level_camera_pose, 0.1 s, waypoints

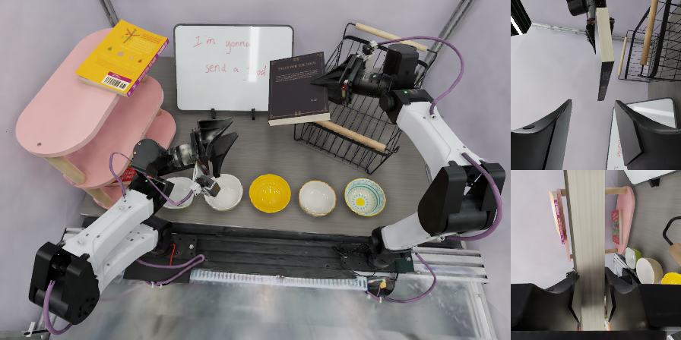R 158 565 539, -85 23 48, 24 97 -4, 24. L -56 583 408, 96 -17 22, 18 98 -4, 49. Camera 887, 0 89 46, 100 0 0
R539641385415523548524597496024 L486646352596483522518598496049

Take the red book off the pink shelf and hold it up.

R554638390424523561528596498000 L483652359592494540517596476050
